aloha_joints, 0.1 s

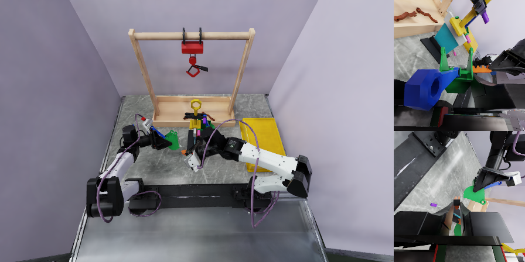R joints 59 72 59 -26 -26 -69, 141 37 232, -4 83 -56, 63 46 63, 17. L joints 1 62 24 12 67 -23, 234 154 185, 40 -90 -18, -58 -40 71, 70. Camera -184 0 968, 53 -1 -85, -1 -100 0
[0.022, 1.077, 0.417, 0.211, 1.161, -0.404, 0.81, 1.037, 1.251, 1.024, -0.459, -0.461, -1.205, 0.19]

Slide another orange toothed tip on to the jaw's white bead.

[0.022, 1.077, 0.417, 0.211, 1.161, -0.404, 0.33, 1.011, 1.255, 1.005, -0.379, -0.443, -1.266, 0.00]
